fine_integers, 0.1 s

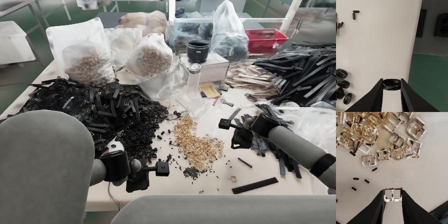R 471 -237 65, 8 16 -98, 88 -48 0, 22. L 298 143 69, 0 -20 -98, -99 -10 2, 22. Base. Camera 63 61 690, 70 0 -72, 0 -100 1
47109,-23686,6506,-26078,-15533,-2388,2206,29835,14285,6881,22196,-19931,1974,2179,0,0,0

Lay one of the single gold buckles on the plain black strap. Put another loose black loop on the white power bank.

43859,-26997,6664,-24285,-17893,-2390,1096,33328,16747,7606,22175,-20027,2204,1181,0,0,4
